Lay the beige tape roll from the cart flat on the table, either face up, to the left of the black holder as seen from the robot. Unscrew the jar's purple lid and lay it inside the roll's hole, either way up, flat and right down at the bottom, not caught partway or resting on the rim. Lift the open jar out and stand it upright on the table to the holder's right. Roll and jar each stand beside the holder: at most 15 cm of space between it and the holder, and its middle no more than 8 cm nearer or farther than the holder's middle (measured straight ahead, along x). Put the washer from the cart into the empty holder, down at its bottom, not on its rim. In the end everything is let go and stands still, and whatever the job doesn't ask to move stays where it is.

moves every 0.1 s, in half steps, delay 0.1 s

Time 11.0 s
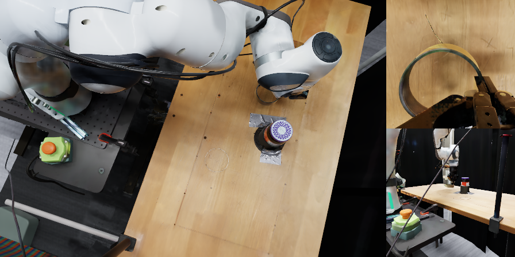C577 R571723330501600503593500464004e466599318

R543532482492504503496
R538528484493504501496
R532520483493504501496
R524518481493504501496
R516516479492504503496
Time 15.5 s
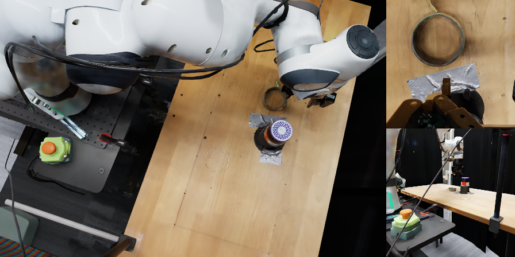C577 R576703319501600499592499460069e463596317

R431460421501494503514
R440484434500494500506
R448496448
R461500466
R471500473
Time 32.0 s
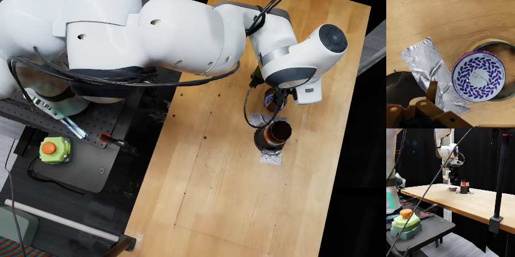C577 R565720327494600495560507580087e464598314

hold
hold
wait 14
R498514499
R498528499
R500538500
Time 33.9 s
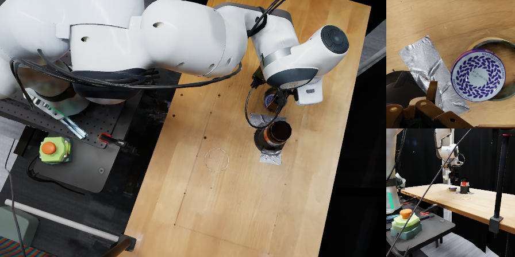C577 R565721327493600495560508580087e465600314

R503542499
R509538500
R511536501502502496492
R515534501502502496492
R517534502501502494495
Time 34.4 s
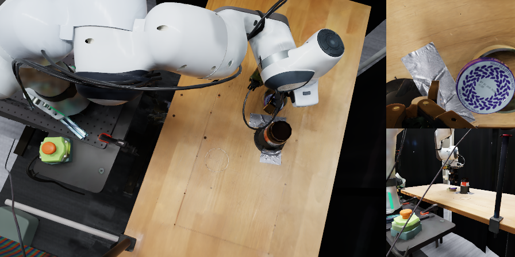C577 R563725326491599495559510580079e466601314

R519536503501502494500
R519538503501502494500
R519534503503502495500
R519528503503504495500
R520522501503504495500
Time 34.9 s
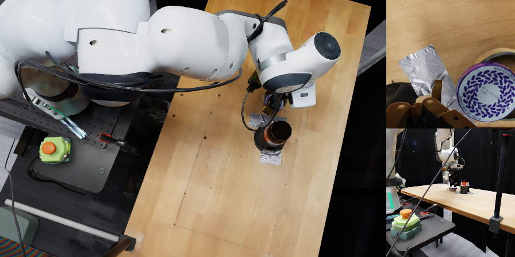C577 R563728326491599494559510580079e466602314

R521518502501504494500
R521516502501504494500
R521516502501504494500
R519516503503502495500
R514512503
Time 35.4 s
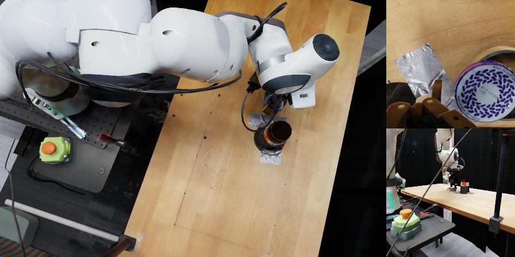C577 R564729326493600495560508580079e467603314

R509508500
R504502500
R503498499500500500460
R500496500500500500460
R497496501500500500460
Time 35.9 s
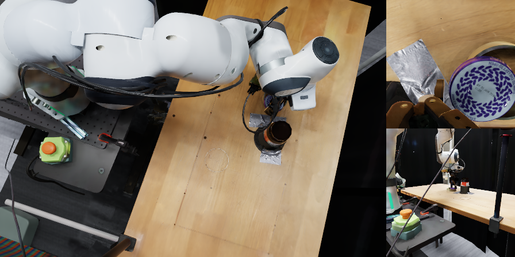C577 R566731326494600496560507580067e468605313

R496498500499500502460
R496498500499500502460
R496498500499500502460
R496498500499500502460
R496498500
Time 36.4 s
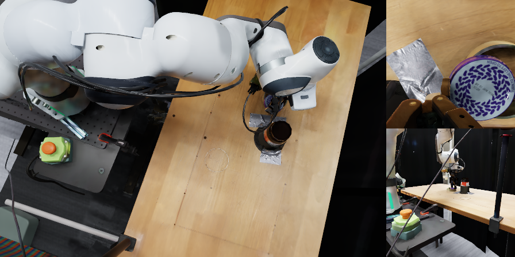C577 R566731326494600496560507580066e468605314

R496498498
R496498498
R496498498
R496498498
R496498498
R496498498
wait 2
R502486505501500498490
R506474510502500496490
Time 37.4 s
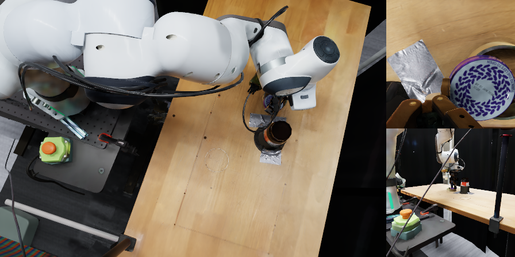C577 R565730326493600495560508580066e468605314

R509476518505500494490
R509480525508500493490
R509490530511502492490
R507496531511502492490
R507506526511502492490
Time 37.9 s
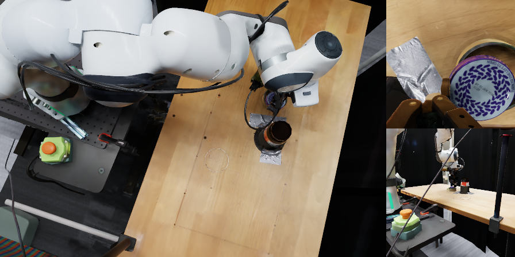C577 R567728328495600496560506580066e467604314

R504512522511502492490
R503518520511502492490
R501518519510502494490
R503516515510502494490
R504512514510502494490
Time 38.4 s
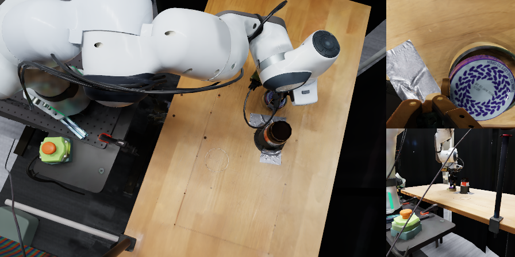C577 R567729330497600497560505580066e467604314

R505510512510502494490
R505508512509502496490
R505508512509502496490
R503508511507502495490
R501506507506500497490
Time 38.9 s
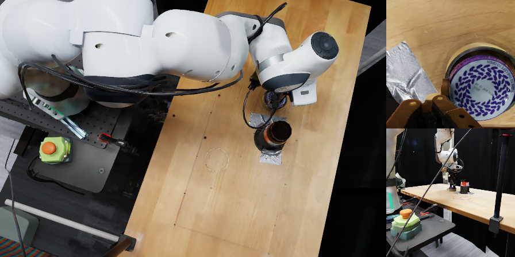C577 R568730330498600498560502580066e467604314

R499502506
R498498504
R500496504
hold
hold
